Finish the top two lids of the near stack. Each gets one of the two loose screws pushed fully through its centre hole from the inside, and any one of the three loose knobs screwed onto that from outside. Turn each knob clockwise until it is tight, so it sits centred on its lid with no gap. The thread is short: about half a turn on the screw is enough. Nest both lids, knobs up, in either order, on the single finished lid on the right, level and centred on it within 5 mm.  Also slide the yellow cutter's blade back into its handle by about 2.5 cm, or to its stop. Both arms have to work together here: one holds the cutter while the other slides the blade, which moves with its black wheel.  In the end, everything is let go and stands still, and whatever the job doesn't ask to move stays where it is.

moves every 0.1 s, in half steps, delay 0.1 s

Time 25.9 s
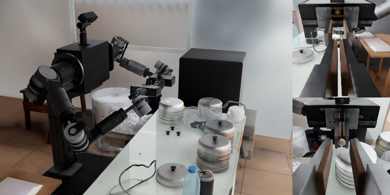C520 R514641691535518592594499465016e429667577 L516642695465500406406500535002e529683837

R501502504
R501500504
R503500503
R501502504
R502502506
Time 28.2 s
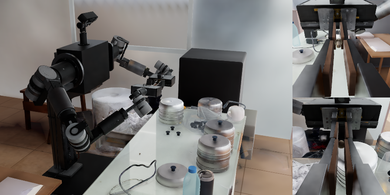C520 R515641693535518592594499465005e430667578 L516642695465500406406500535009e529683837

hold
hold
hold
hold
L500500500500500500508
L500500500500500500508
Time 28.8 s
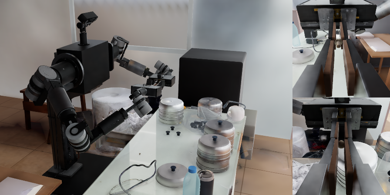C520 R515641693535518592594499465005e430667578 L516642695465500406406500535012e529683837

hold
hold
hold
hold
L504484511500500500521
L508470522500500500521
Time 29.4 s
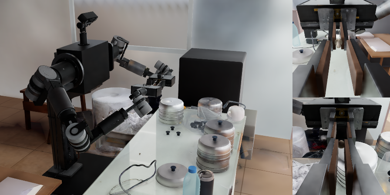C520 R515641693535518592594499465005e430667578 L516640696465500406406500535033e530682838

L512464527500500500527
L511464528500500500520
L506480515500500500506
L503496503
hold
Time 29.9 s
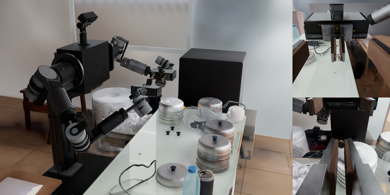C520 R515641693535518592594499465005e430667578 L518634700465500406406499535056e532680841

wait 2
L503500503e501500502
L511506511505498507500e502500510
L522514519513496517500e501502519
L535522530517496523500e499504526
L543528540519496529500e500504534
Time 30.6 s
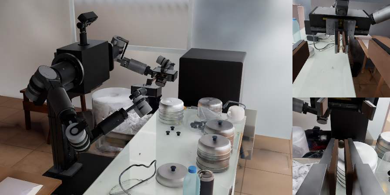C520 R515641693535518592594499465005e430667578 L522637704466504406407486533056e532680845

L549534550523494534500e498504541
L554538559525492540500e496506546
L556538564527488543500e496504553
L557540573530488546500e495502555
L555542580531488548500e493502556
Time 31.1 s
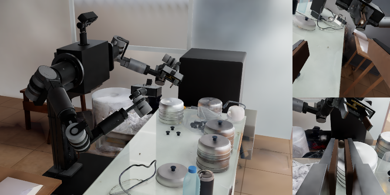C520 R515641693535518592594499465005e430667578 L538649723470517406421440514056e531681859

L553542585531484548500e492502559
L548540589531482548500e490500559
L544538588528482547500e489500557
L539536588528484545500e488498554
L534532585527484543500e489496551
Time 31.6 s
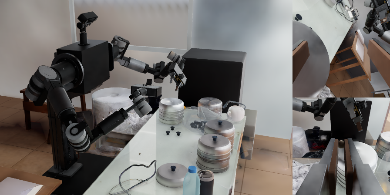C520 R515641693535518592594499465005e430667578 L549659747474531409456412482056e528681873

L528528581524482540500e488496547
L524524574522482537500e486496544
L518520564518486530500e490496536
L513514551513488523500e492496529
L510512537511492517500e495496521
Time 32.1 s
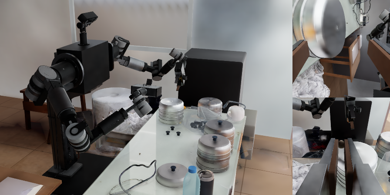C520 R515641693535518592594499465005e430667578 L554664763476539411484408464056e526680882

L506506521506496511500e498496511
L503502507e500498504
hold
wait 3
R495506510 L498506494
R490512519 L495514487
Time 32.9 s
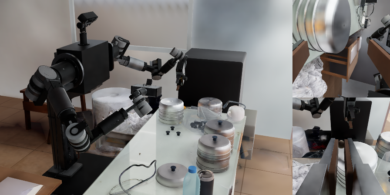C520 R514642694535518592594499465005e430667578 L555665765476540412489408461056e525680884

R486514520 L492518484
R486514520 L492516484
R486514520 L492516484
R485514523 L494516483
R485514523 L494518483
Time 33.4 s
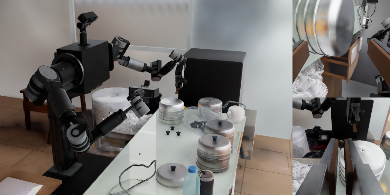C520 R510646700535518592594499465005e429670579 L553670760476540412489408461056e524682882

R490508514 L494512489
R497504503 L493512488
R500500500 L494516483
L491520482
L491520482
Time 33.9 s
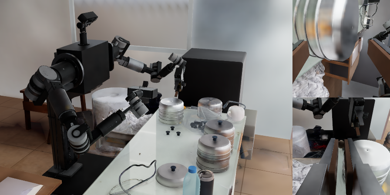C520 R510647701535518592594500465005e429670579 L551674756476540412489408461056e523685880

L493518481
L494516483
L493514488
L495508493
L496506491
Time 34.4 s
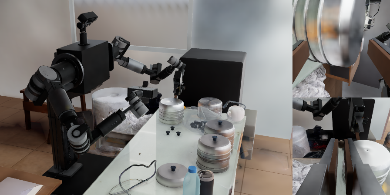C520 R510647701535518592594500465005e429670579 L549678753476540412489408461056e522686878

L495506487
L495506487
L496504489
L496504491
L496504491
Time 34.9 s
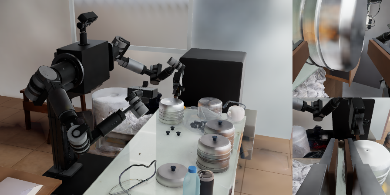C520 R510647701535518592594500465005e429670579 L548679750476540412489408461056e522687876

L496504491
Re500490494 L497504493
Re500490494 L497504493
L498502494
L498502494
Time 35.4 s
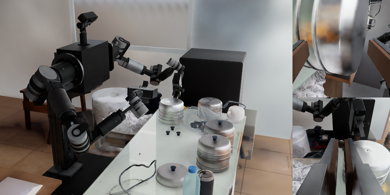C520 R510647701535518592594499465005e429669579 L548680748476540412489408461056e522688875

L500502494
L499502496
L499502496
L498502494
L499502496
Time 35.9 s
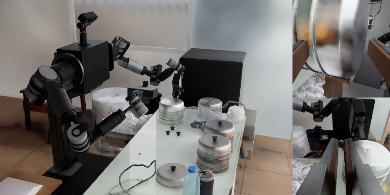C520 R510647701535518592594500465005e429669579 L547680747476540412489408461056e522688874

L499502496
L499502496
L499502496
L498502494
L498502494
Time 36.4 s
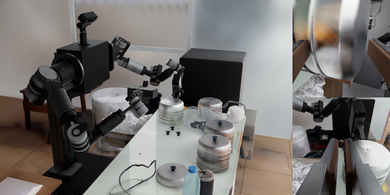C520 R510647701535518592594500465005e429669579 L547681745476540412489408461056e522688873

L499502496
hold
hold
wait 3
L500502500500500500460
L500502500500500500460
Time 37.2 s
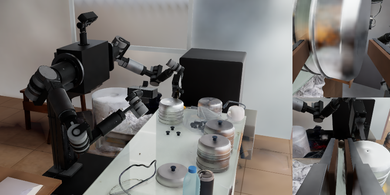C520 R510647701535518592594500465005e429669579 L547681745476540412489408461043e522689873

L500500500500500500460
L500500500500500500460
L500500500500500500460
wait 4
L500472500
L500444500
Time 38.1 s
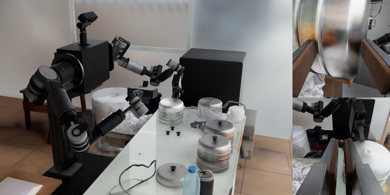C520 R510647701535518592594500465005e429669579 L547679745475541412490409461043e523688872

L499436498497500499490
L495436498494500500490
L487440499487500505490
L480444497481502507490
L471450496476502509490
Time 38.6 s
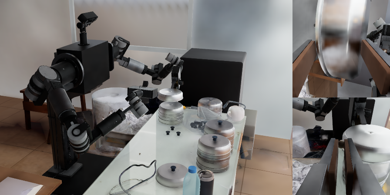C520 R510647701535518592594500465005e429669579 L544663745474532409492405469043e524687871

L466452496469502509490
L464454496467504510490
L464454496467504510490
L464454496468502512490
L463454497468502512490
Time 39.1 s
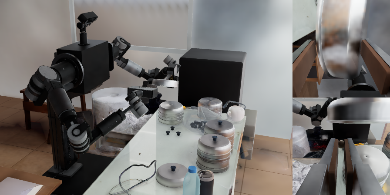C520 R510647701535518592594500465005e429669579 L534648743470497405502400503043e513697869

L463454497467502510490
L464454496467504510490
L464454496468504512490
L464454496468502512490
L464454496468502512490
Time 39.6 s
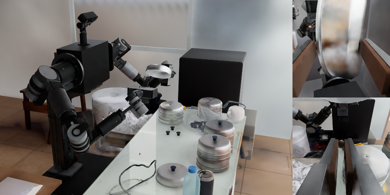C520 R510647701535518592594500465005e429669579 L524635742470465411512406533042e500707860

L464452496466504513490
L464452496466504511490
L464452496467502510490
L480474497483502506490
L494494500
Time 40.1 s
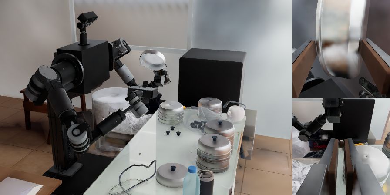C520 R510647701535518592594500465005e429670579 L517625742471443423520418553042e489714850

hold
hold
R502488516511500496500
R503474531521500492500
R501472536523500493500
R503470537525500493500
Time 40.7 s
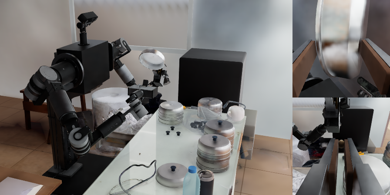C520 R510641707535502593594500465005e429679587 L517625742471443423520418553042e489714849

R503470537524498491500
R503470535522500492500
R503470535525500493500
R503470537525498493500
R505470537525500493500
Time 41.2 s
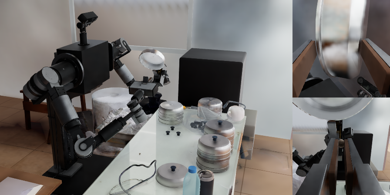C520 R511633717534478591594500465005e428693605 L517625742471443423520418553042e489714849

R503468535524500491500
R503470535522500492500
R504470535525500493500
R504468535525500493500
R503468535525500493500
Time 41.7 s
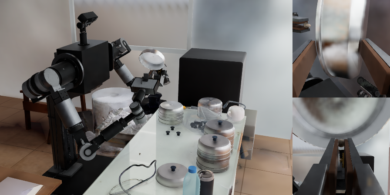C520 R512625725532458585594499465005e427702627 L517625742471443423520418553042e489714849

R503470535524500491500
R504470535525500493500
R503482520514498497500
R500494504
hold
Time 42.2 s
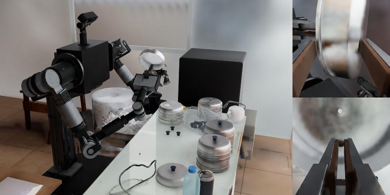C520 R513620731529444578594500465005e426706646 L517625742471443423520418553042e489714849

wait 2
R501484502
R499468503
R497462503
R498462505
R497478503
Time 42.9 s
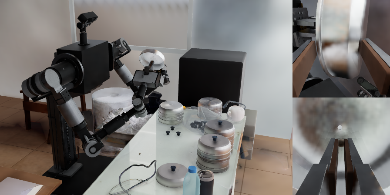C520 R513612732529444578594500465005e428704645 L517625742471443423520418553042e489714849

R498494501
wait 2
R501498502
R501498504
R501498504
R501496504
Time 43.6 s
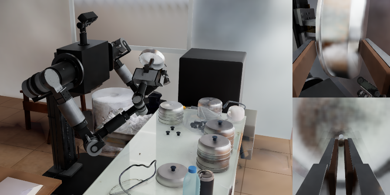C520 R513611732529444578594500465005e430703645 L517625742471443423520418553042e489714849

R500498504
R500498504
R501496504
R501496504
R501498504e507496489
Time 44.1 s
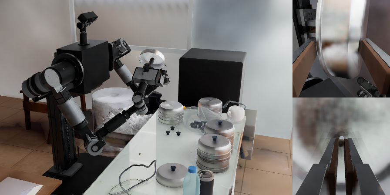C520 R513611733529444578594500465005e430702645 L517625742471443423520418553042e489714849

R501498504e506496487
R501498504
R501498504
hold
R501498502
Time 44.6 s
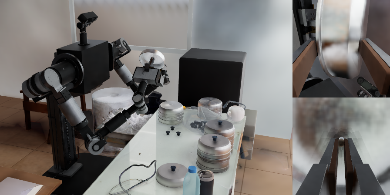C520 R513610734529444578594500465005e431702644 L517625742471443423520418553042e489714849

R501496504
R501498504
R501498504
R501498504
Re504496488
R501498502e505496485
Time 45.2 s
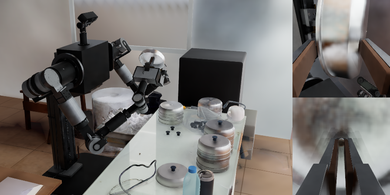C520 R514609735529444577594500465005e432701645 L517625742471443423520418553042e489714849

hold
R499498503
R501498504
hold
R500500500
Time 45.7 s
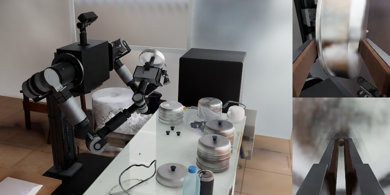C520 R514609736529444578594500465005e433700644 L517625742471443423520418553042e489714849

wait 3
R501498502
hold
R501498502
R501498504
R501498502500500500507
R500500500500500500507
hold
hold
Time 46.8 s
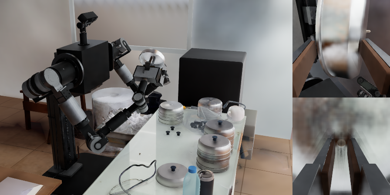C520 R514609736529444578594500465012e433700644 L517625742471443423520418553042e489714849

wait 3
R499502498
R499502496
R499502496
R499504496
R499504496e501498485
R499502496e501498485
